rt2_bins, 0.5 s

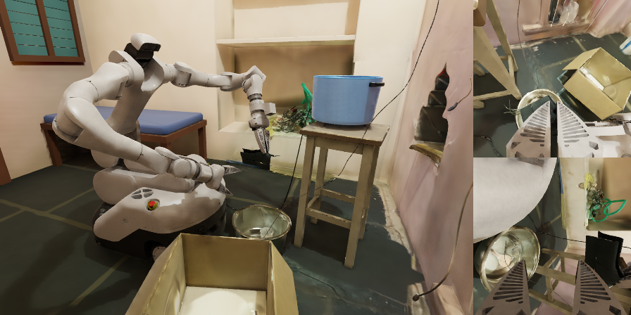R 423 2 397, 39 79 -48, 20 43 88, 104. L 540 96 532, 32 -42 -85, -50 -84 22, 11. Camera 790 -981 899, -32 88 -34, 94 34 0

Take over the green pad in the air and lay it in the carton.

0 129 151 166 161 112 118 31 128 128 128 128 128 128 255
